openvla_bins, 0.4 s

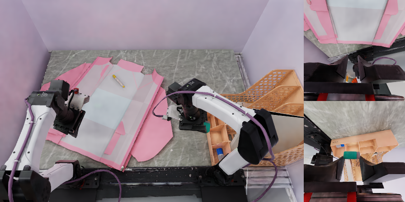R 214 100 875, 26 51 82, 17 -86 48, 51. L -317 124 831, 4 39 92, 95 28 -16, 34. Camera 937, 2 -52 -86

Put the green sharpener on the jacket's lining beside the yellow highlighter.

97 105 137 143 113 156 76 128 128 128 128 128 128 98
